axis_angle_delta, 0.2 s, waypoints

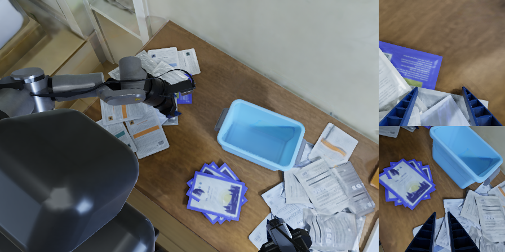R 275 -348 183, 50 50 -70, 84 -48 26, 18. L 456 115 17, 39 -25 -89, -62 -78 -6, 66. Camera 100 -202 1041, 29 21 -93, 59 -81 0

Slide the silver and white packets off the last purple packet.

right position: 0.0 0.0 0.0; gripper: 1.8
left position: 2.3 -0.2 0.9; rotation: 0.44 0.42 -0.80 8.2; gripper: 7.2
